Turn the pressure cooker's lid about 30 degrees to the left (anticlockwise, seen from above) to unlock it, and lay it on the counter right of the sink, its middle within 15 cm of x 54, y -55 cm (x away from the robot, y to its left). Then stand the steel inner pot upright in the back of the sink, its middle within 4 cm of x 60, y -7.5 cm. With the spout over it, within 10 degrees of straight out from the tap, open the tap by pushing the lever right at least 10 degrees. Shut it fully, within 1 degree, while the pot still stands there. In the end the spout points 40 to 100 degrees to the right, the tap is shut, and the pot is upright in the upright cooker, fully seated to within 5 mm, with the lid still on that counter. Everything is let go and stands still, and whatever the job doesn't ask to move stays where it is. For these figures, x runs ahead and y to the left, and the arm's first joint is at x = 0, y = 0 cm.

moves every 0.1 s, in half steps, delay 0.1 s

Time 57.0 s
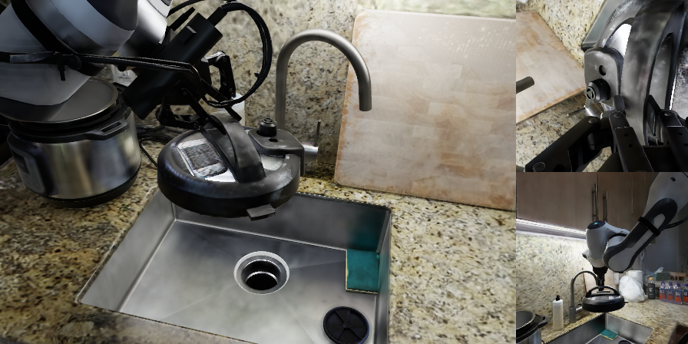C536 R492588399556580521428560466025e425496279

R667538428502540496490
R668544437502538496490
R669546449501538498490
R673546460501536498490
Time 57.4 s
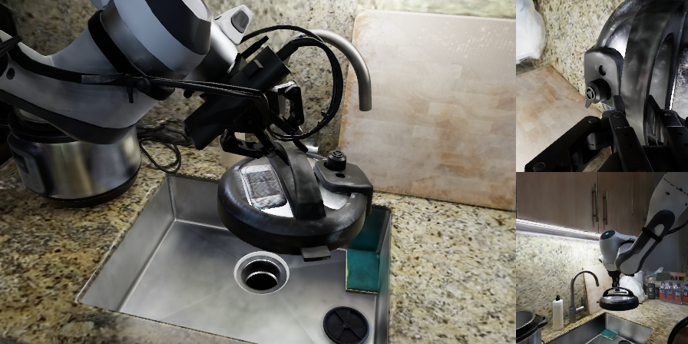C536 R516593387560579509423561481025e429495284

R677548469501534498490
R681552475502532496490
R684556481502530496490
R685558484502530496490
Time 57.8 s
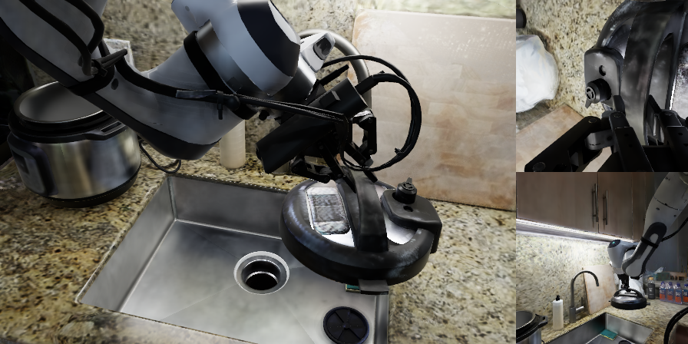C536 R544602379560580497420560497025e444497296

R686560487499528497490
R687560489500528496490
R682562491500526496490
R677562491498526495490
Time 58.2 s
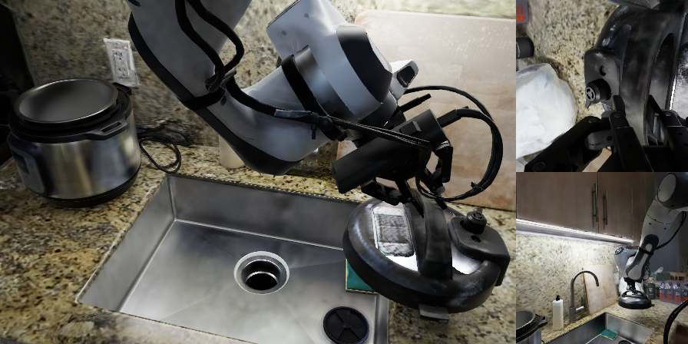C536 R569610375559580489420560509025e460503307

R657572492498522495490
R635580494497520496490
R598590498497514496490
R568596503499510497490
